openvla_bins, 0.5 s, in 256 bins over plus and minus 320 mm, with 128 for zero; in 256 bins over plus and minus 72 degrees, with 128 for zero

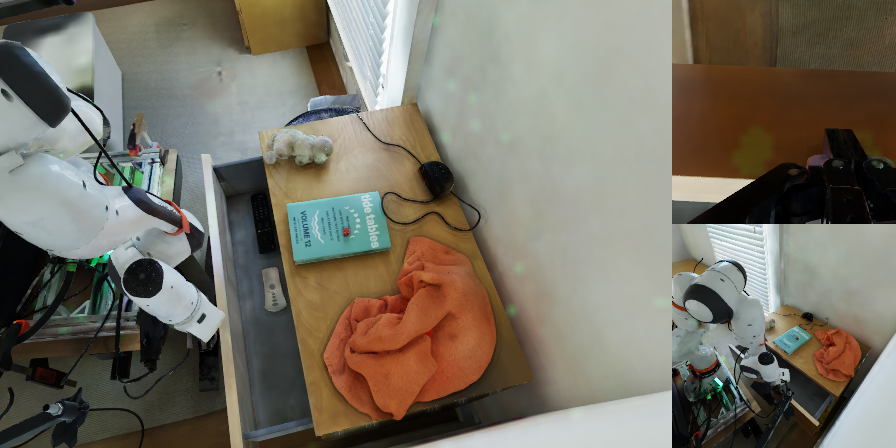R -287 254 1021, 11 48 87, -23 -84 49, 0. Camera 967, -1 -46 -89

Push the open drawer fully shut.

167 120 132 129 142 120 0
